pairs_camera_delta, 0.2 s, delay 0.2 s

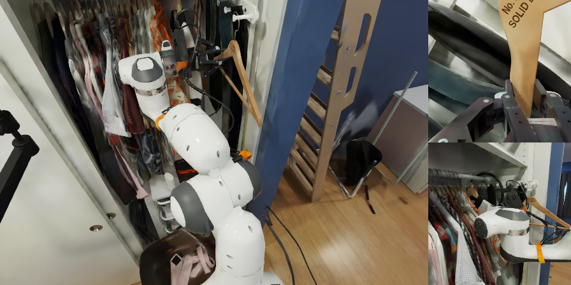R 33 -304 824, 94 -24 22, 19 96 22, 28. Camera 1111, 0 -69 -72

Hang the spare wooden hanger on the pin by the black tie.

position x=+4 y=+6 z=+3 rotation rx=+0.7 ry=-2.3 rz=+0.3 grip=-28
